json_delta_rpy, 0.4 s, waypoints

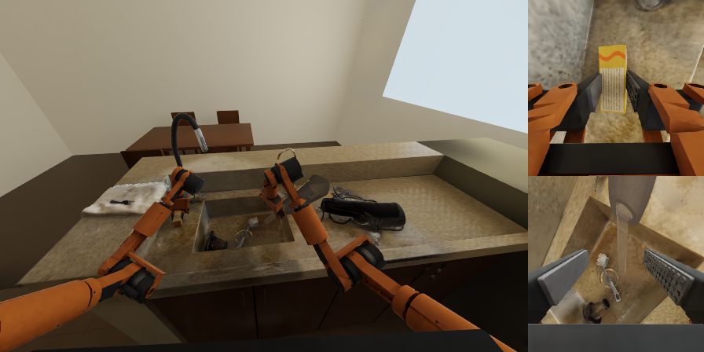R 609 -52 230, 49 -7 -87, -70 -62 -34, 72. L 636 399 171, 23 35 -91, 32 -91 -27, 29. Base. Camera 53 0 792, 83 -2 -56, -3 -100 -1

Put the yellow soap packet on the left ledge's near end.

{"right": {"position": {"x": 0.1, "y": 0.0, "z": 0.0}, "rotation": {"roll": 0.1, "pitch": 0.0, "yaw": 0.0}}, "left": {"position": {"x": -6.2, "y": -1.5, "z": 4.0}, "rotation": {"roll": 0.0, "pitch": 0.6, "yaw": 0.3}, "grip": 0.31}}
